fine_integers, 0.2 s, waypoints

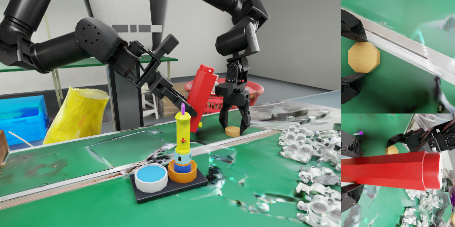R 292 106 142, 15 73 -66, 96 -26 -7, 47. L 259 316 13, 0 0 -100, -91 -41 0, 58. Camera 835 -222 366, -85 39 -34, 42 91 -2
29230,10642,14231,-19706,-14643,-8239,4694,25937,31623,1281,-26362,17064,-4,5784

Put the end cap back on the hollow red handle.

29309,11080,14453,-19990,-14573,-8100,3106,25937,31637,1281,-26360,17080,-31,4174
